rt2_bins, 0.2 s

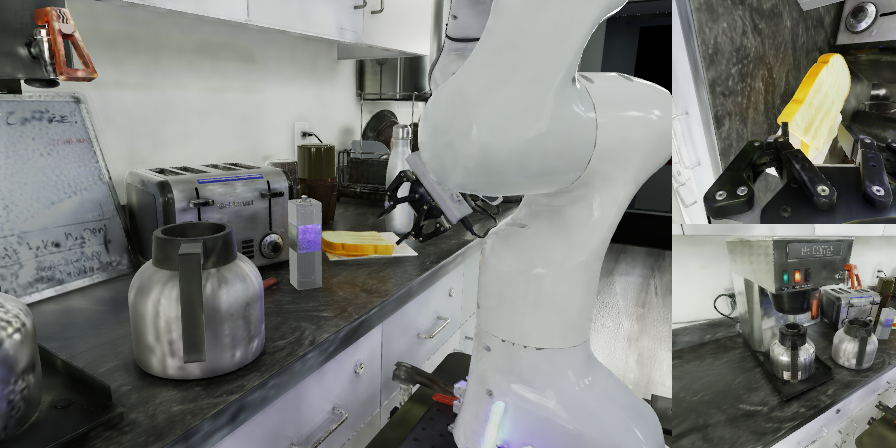R 335 -340 80, 74 1 -68, 68 -4 74, 57. Camera -99 511 313, 54 -81 -23, -83 -55 0

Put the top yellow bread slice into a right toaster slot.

0 125 129 123 131 113 125 89
